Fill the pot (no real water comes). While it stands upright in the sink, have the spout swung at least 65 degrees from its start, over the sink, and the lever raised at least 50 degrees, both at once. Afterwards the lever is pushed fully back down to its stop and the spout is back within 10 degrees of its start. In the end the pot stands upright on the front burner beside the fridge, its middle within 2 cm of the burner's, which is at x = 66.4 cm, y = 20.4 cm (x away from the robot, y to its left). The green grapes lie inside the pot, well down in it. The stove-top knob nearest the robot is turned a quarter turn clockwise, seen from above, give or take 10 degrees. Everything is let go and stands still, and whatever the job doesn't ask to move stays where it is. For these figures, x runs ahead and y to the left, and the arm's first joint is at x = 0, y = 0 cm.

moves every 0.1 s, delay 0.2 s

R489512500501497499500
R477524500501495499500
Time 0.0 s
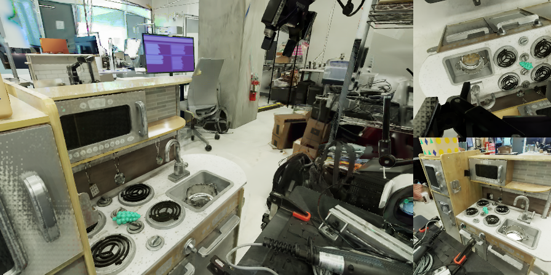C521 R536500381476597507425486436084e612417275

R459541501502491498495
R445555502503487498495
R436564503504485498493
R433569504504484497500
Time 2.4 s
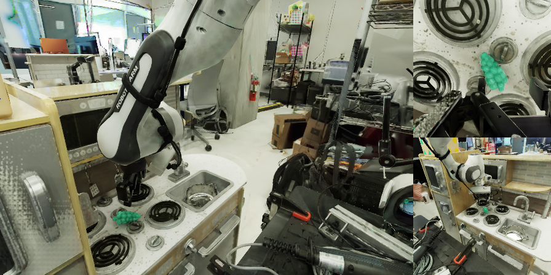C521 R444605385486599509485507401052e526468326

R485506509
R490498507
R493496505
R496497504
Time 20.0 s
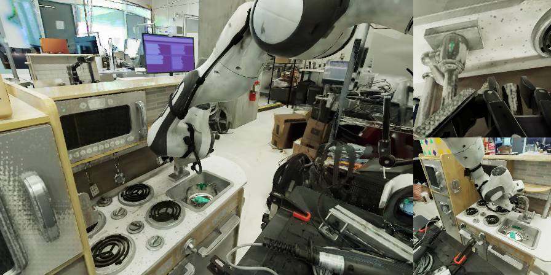C521 R461603443463581545423500436027e537485346

hold
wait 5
R501500500500500500476
R501500500500500500476
R501500500500500500478
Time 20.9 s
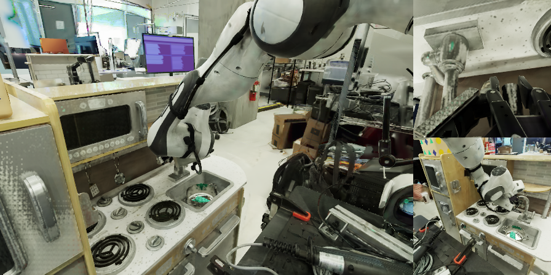C521 R461603443463581545423500436023e537485346

R501500500500500500478
R501500500500500500478
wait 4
R506499498500492500490
R511499496500485500490
R516499494500478500490
R520499493500473499490
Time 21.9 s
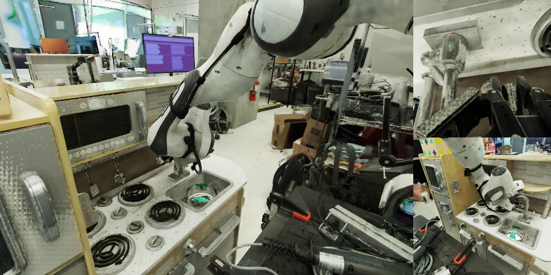C521 R460603443462581545423500436022e537485346

R523499494500472499490
R524499495500471498490
R525499497501472498490
R524499499501472499490
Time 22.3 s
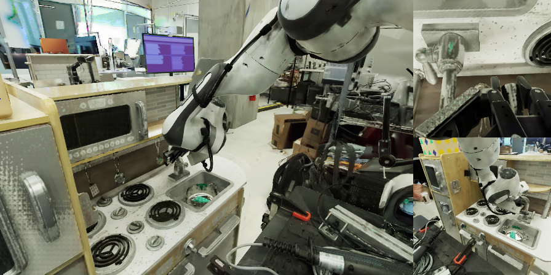C521 R464602441451581533441497419022e553484358

R523499501502473500490
R523499503502473500490
R522499505502473500490
R520499506502473500490
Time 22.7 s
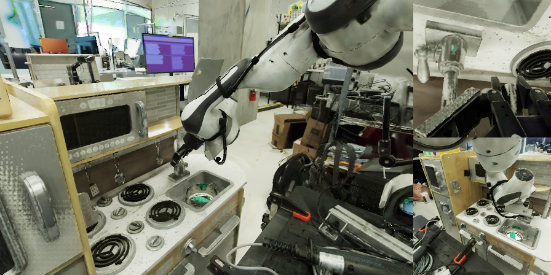C521 R469602440446582519462496408022e567484364

R518499508501473501490
R517499509501473501490
R516499510501474501490
R514499511501475501490
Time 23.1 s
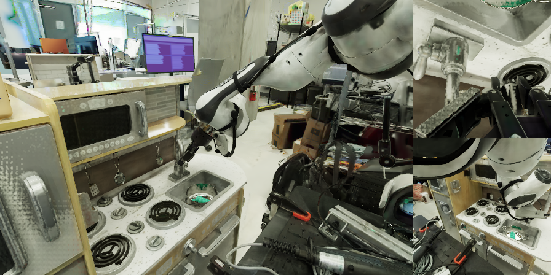C521 R476602440442582502489495401022e578487367

R513499511501476501490
R512499512501477501490
R512499513501477501490
R511499514501477501490
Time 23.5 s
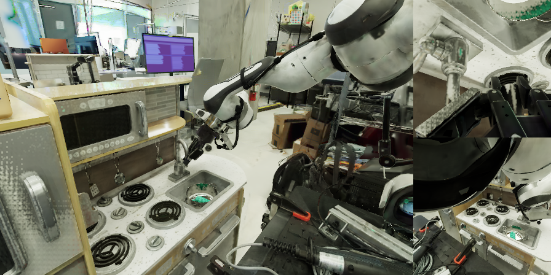C521 R480602442443581488513494401022e580493368

R508499512502483500490
R505500510502489500490
R503500508502494500490
R502500507502496500490
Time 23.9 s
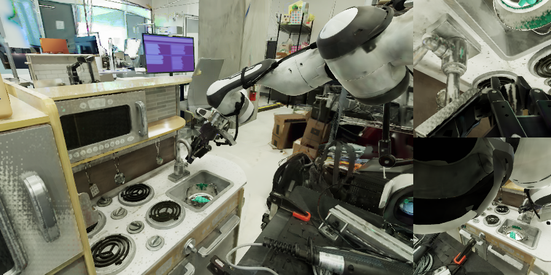C521 R483602444445580478529494405022e578499367

R499500504503497500490
R497500501503497499490
R497500501503498499490
R497500501503498499490
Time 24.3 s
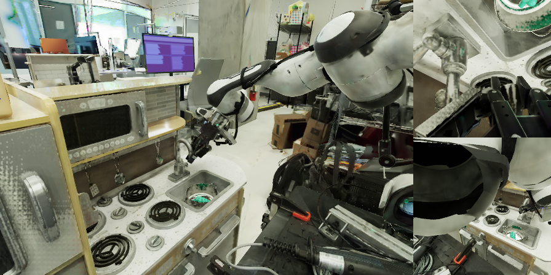C521 R484602444446580476532493406021e576501367

R497500501503498499523
R497500501503498499523
R497500501503498499523
R495499501502499500515
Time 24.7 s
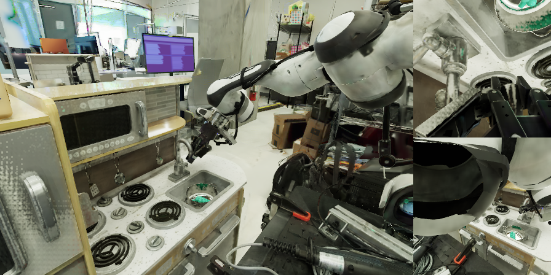C521 R484602445446581476533494406025e576501367

R495498501501500501507
R496499501
hold
hold
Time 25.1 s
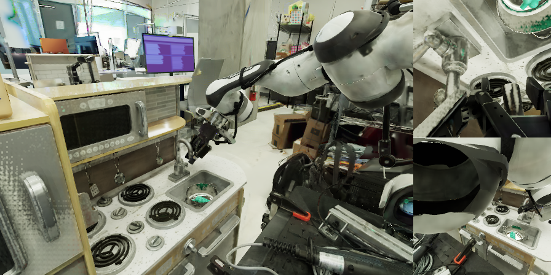C521 R483602445447581476534495406044e576501367

hold
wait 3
R506500501500502500500
R511499503
R515499503499504500500
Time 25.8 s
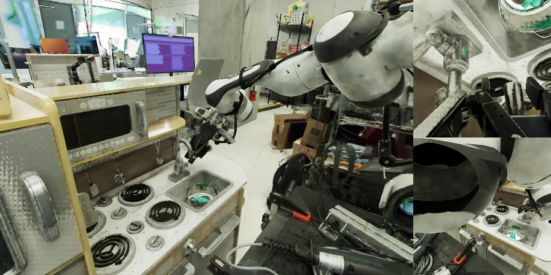C521 R483602445446581477534496406044e576501367

R514499500499503500500
R514498498499503500500
R512496497
R511494496498502499500e509482503
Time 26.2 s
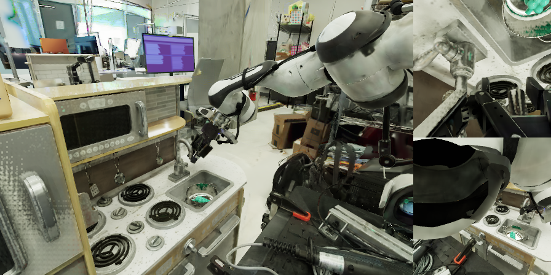C521 R486602448445581480531497405044e577501367

R511492496e509480503
R513491496499502499500
R513493496
R512494495
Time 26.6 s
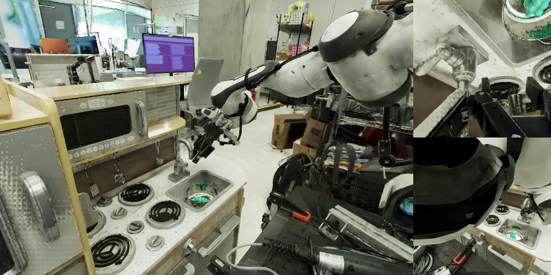C521 R487602448444580481528497404044e579500367

R511496493
R509496493
R508496493
R508496493
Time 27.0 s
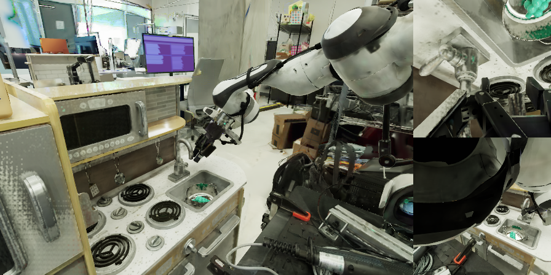C521 R488602449443580482527497404044e580499368

R507496494
R505498494
R502499495
R500501496
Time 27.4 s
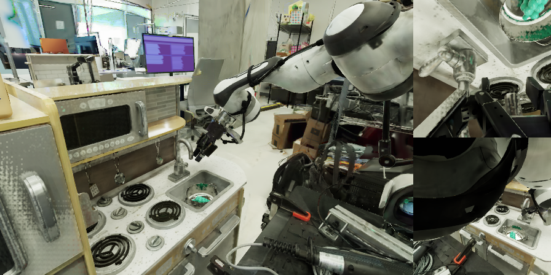C521 R490601448444581481527497404044e581497368

R498502498
R498502500
R498501501
R498500502
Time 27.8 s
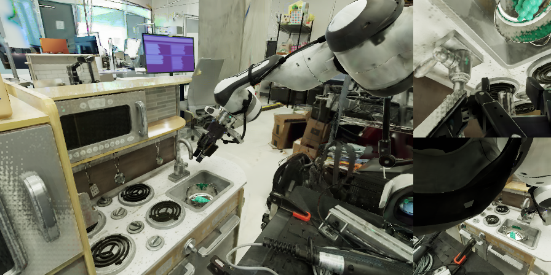C521 R491601447445581480528496404044e582495368

R498500502
R498500502
R498500502
R498500502
R498500502
R498500502
R498500502
R498500502
R498501501
R498501500
R499502500
hold
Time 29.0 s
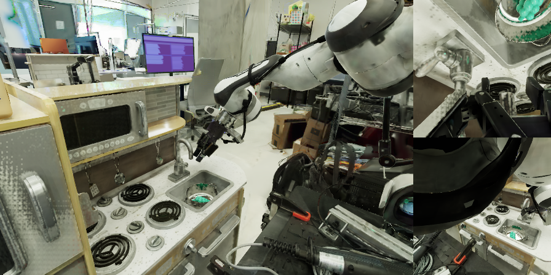C521 R491600447445581481528496404044e582495368

hold
hold
hold
hold
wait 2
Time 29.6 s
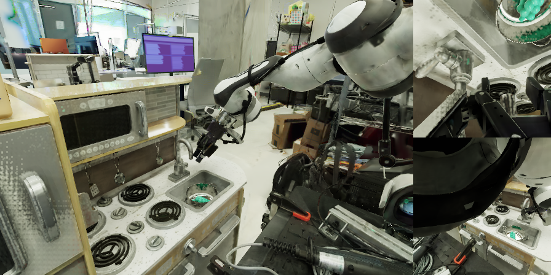C521 R491601447445581481528496404044e582495368

hold
R500500504507498502494
R501502510514496503494
R502504513520494505489
R505506512522493505493
R507506511523492505488
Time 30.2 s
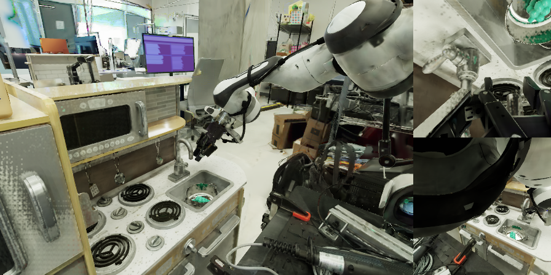C521 R490601450444581486529504405037e582496368

R508505510524492505493
R507503510525492506488
R506502510525492506493
R505502509525492506489
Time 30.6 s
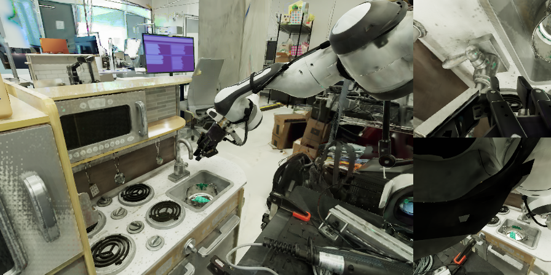C521 R491604456441580502535528411022e585497368

R504502510525491506494
R497502510525491506488
R491502511525491505493
R477504512525492503492
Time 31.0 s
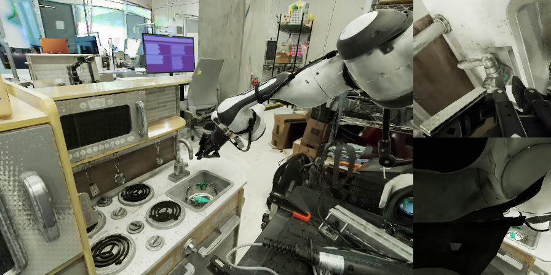C521 R492606461437576517540551424011e590501368

R469505513523493502500
R470504512518495501500
R470504514516496500500e468523492
R474503514514497499500e468520491
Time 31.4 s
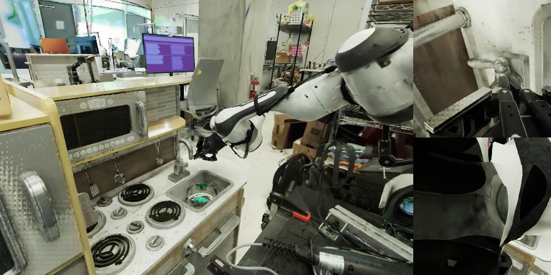C521 R488608464433569527545567441002e589509367

R476502515513497499500
R479500513511498499498
R483500512509499500498
R488500510507500501498
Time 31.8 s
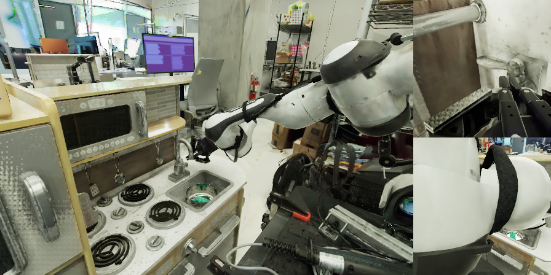C521 R481610466433567531549572451002e582514366

R490500509506500501490
R491501508506500501498e485510493
R491502507506500500498
R489502506506500500500
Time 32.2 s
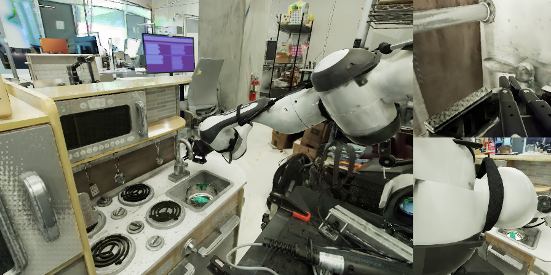C521 R477611468433566535551575457001e576519364

R489500505506500500500
R492499504505501501500
R494497504503501501500
R496495504
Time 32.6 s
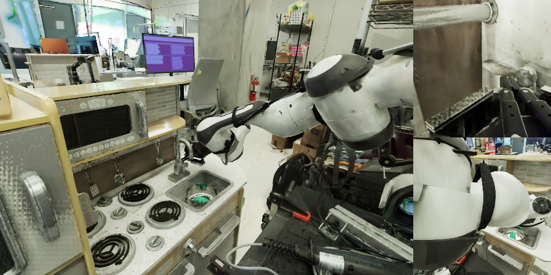C521 R476613469433565536552576461000e573521362

R497494504
R496493503
R495494501
R496497500
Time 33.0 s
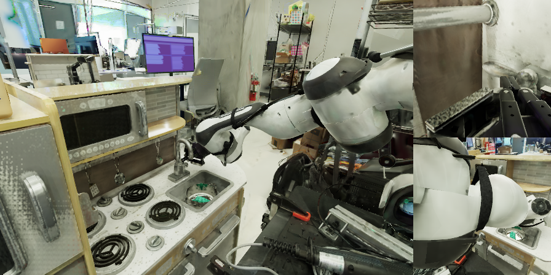C521 R476614469433564537552576462000e572522361

R498499500
hold
hold
hold
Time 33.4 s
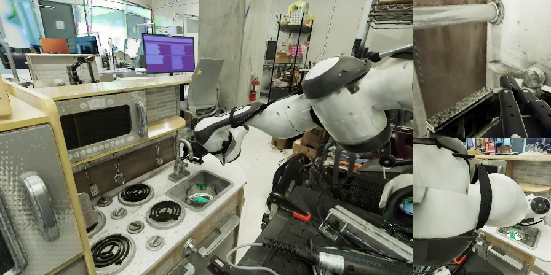C521 R474612470433563538551577462000e571522361

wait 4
R501501500
R502503500
R503506499
R504507498
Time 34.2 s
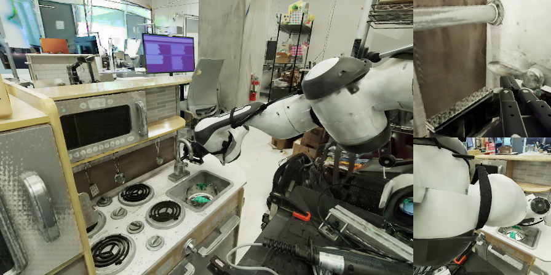C521 R475613470433563538551577462000e571522361

R504508497
R505509497
R505510496
R504509496
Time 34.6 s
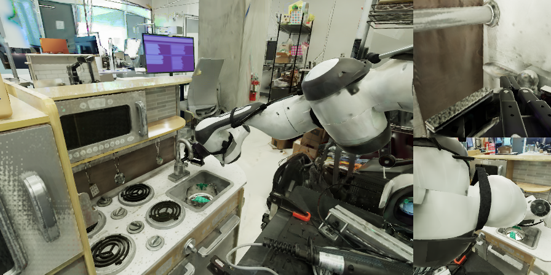C521 R475614470433563538551577462000e571523361

R505510495
R505510495
R506511494
R507511493
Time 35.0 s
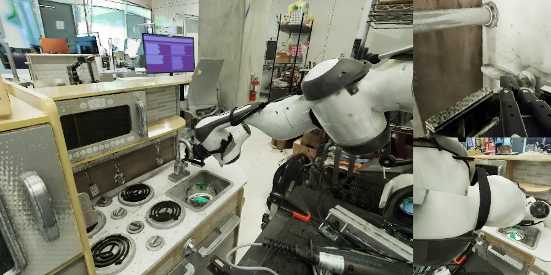C521 R476615470432562539550578462000e571523361

R508511492
R509511491
R511511491
R512512489
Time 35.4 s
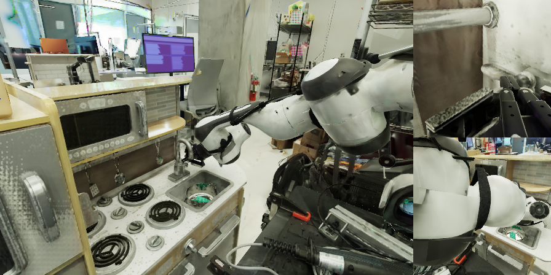C521 R476615470432562540549578463000e571523361

R514512488
R515513487498498498500
R516514487498498498500e523500507
R517515486498498498500e523500506
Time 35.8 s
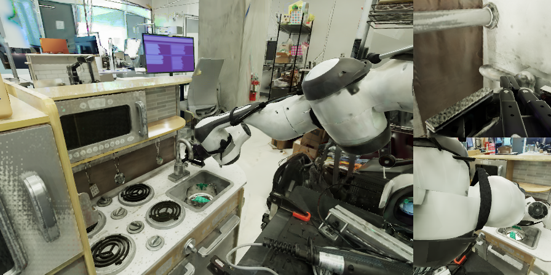C521 R476615470432561541549579463000e571523361

R518516486497498498500
R517517485497499499500
R516517485497500499500
R516517485497500498500
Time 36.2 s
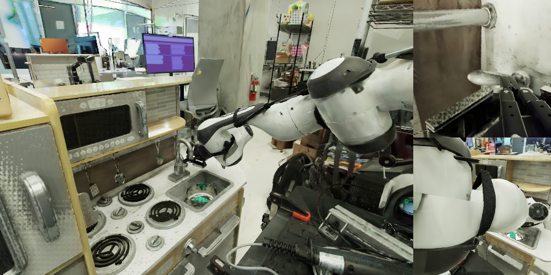C521 R478615469432561541550579464000e575522362

R515516485497499498500
R516514484497498497500
R517512483497498497500
R515511484497498497500e522497505
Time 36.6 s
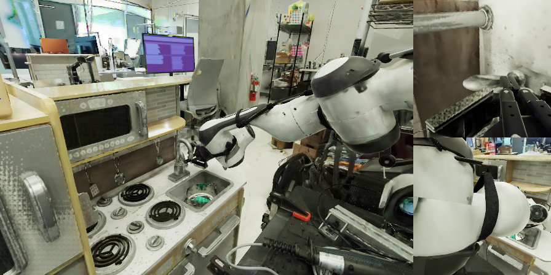C521 R480615468432560542548580463000e577522362

R511506486498498498500e518496505
R506501490498498499500
R504500491
R502499492
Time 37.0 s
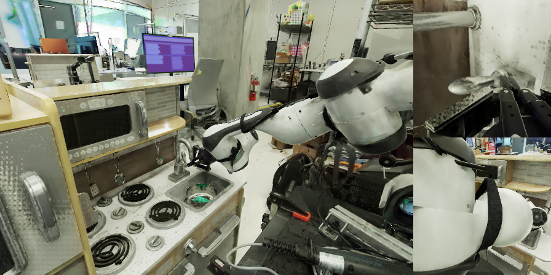C521 R483618466433562540550578463000e580523363

R501498492
R502498494
R502498496
R502498499
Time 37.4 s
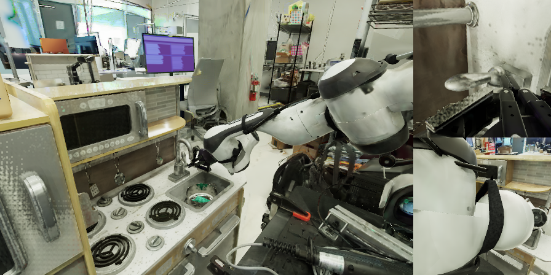C521 R483619464432562539550578463000e582523363

R502497500
R501498500
hold
hold
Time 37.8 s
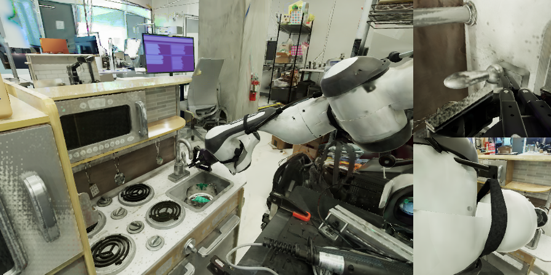C521 R484618464432563539551578462000e583522364

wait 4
R498493501
R497485502
R493479504
R490476506
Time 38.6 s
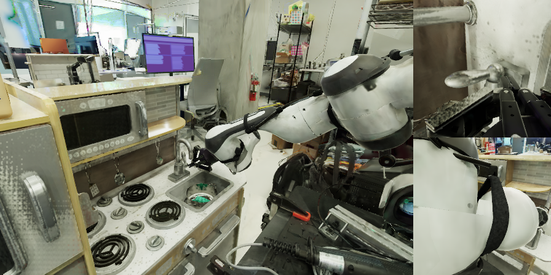C521 R484618464432563538551577463000e583521364

R486481509
R482488510
R481497510
R480504511
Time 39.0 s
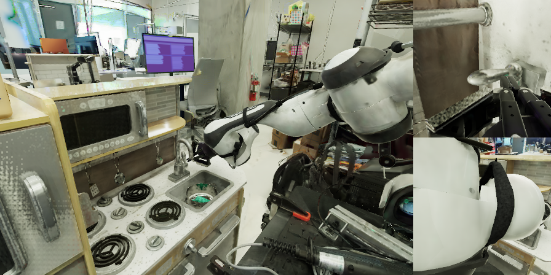C521 R481611466432562539550578463000e582517365

R483509513
R485512513
R489515512
R491517510
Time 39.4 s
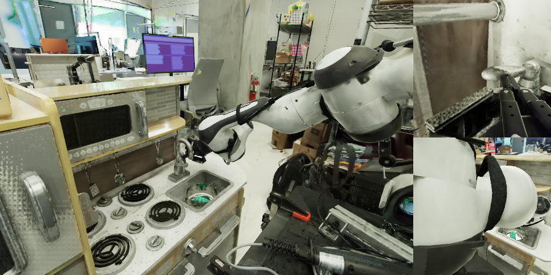C521 R476609468432563538551578464000e577517364

R495517508
R497517507
R499516505
R501515503
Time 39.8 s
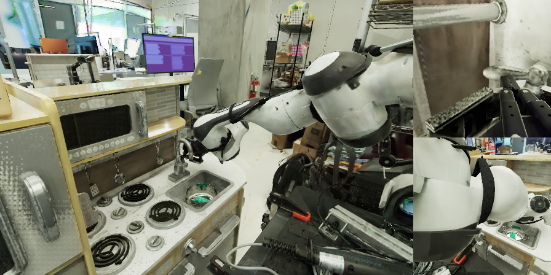C521 R474611470433563539550577462000e571520362

R502515501
R503515500
R503515499
R502514499
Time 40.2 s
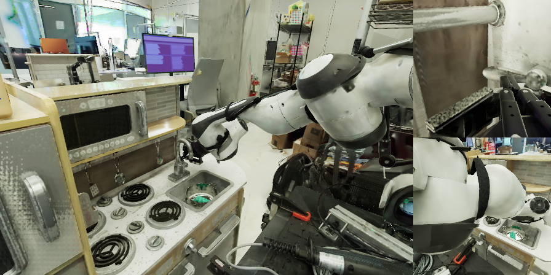C521 R474613470433563539550577462000e568521361

R500512499
R499511499
R498510499
R498509499
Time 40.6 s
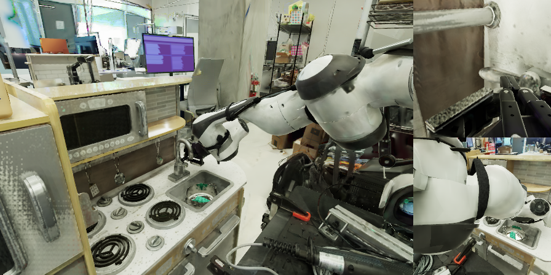C521 R475614470433563539551577461000e568521360

R499509499
R500507501
R502505503
R503506502
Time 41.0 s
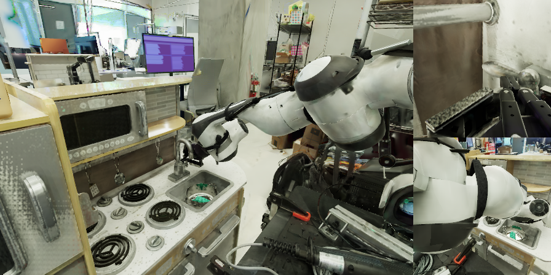C521 R474615469433563538551577462000e567521360

R503506502
R503506501
R503506501
R500499503
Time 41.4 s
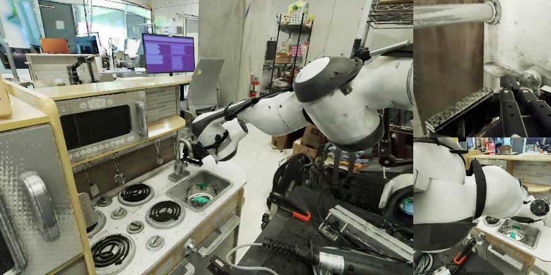C521 R474615470432563538551577463000e566522360

R496492506
R494487507
R493483509
R498482508
R503481507e513490509
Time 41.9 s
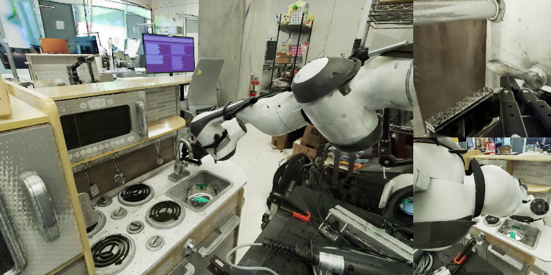C521 R472614470432563538552578464000e565522359

R512482503e527483516
R519482498
R531482492492505502514
R539479487485506503508
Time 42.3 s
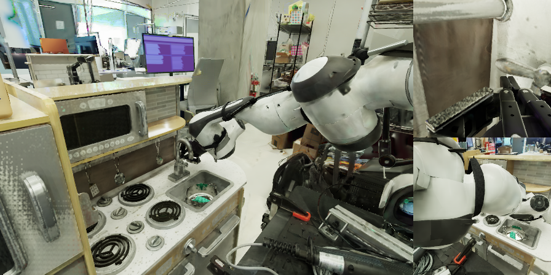C521 R471612470433563538552577464000e565522359

R547476484479508504513
R553477481476508503505
R544481481481506502505
R538483477479505500506
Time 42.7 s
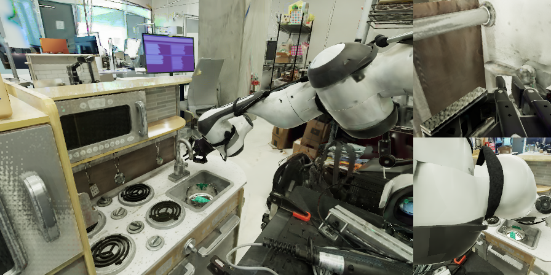C521 R480610469432565534547574452013e576514365

R532484474477506498506
R523484472474507496511
R517482474473508494506e504450503
R512481475473508492509
